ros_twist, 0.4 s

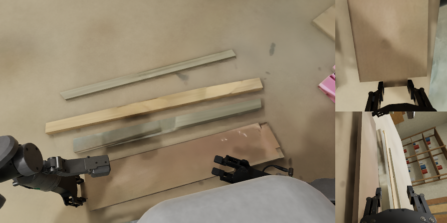R 209 -94 103, 53 84 -15, 36 -6 93, 49. L 228 270 46, -14 -17 -97, -99 -7 16, 45. Camera 119 55 777, 36 -7 -93, -20 -98 0

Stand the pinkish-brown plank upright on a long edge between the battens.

right_twist: {linear: {x: -0.107, y: -0.010, z: -0.041}, angular: {x: 0.03, y: -0.10, z: 0.01}}
right_gripper: {position: 0.044}
left_twist: {linear: {x: 0.010, y: -0.042, z: 0.036}, angular: {x: 0.02, y: 0.17, z: -0.01}}
left_gripper: {position: 0.000}
